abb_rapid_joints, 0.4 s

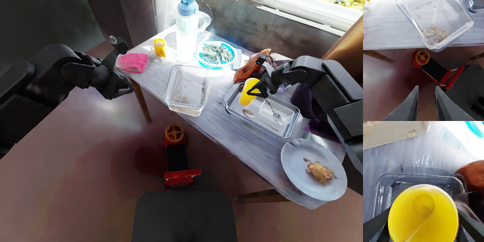R joints -39 35 26 -59 -40 55 52, 645 -280 116, 33 46 -82, 82 -57 1, 73. L joints 33 -47 -38 114 59 0 -70, 530 181 237, 40 -41 -82, -71 -71 0, 22. Torso joints 53. Base. Camera 217 23 572, 50 -1 -86, -1 -100 1
T_ROB_R: MoveAbsJ [-38.6,35.1,26.2,-58.7,-39.6,55.0,52.1], vmax, fine, tool0;
T_ROB_R: g_MoveTo 73.3;
T_ROB_L: MoveAbsJ [32.8,-47.5,-38.4,113.8,58.8,0.0,-70.2], vmax, fine, tool0;
T_ROB_L: g_MoveTo 21.6;
Set_torso [52.6];
Set_base [0.0,0.0,0.0];

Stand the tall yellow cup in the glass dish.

T_ROB_R: MoveAbsJ [-38.5,35.0,26.2,-58.0,-39.4,55.1,51.8], vmax, fine, tool0;
T_ROB_R: g_MoveTo 67.4;
T_ROB_L: g_MoveTo 22.4;
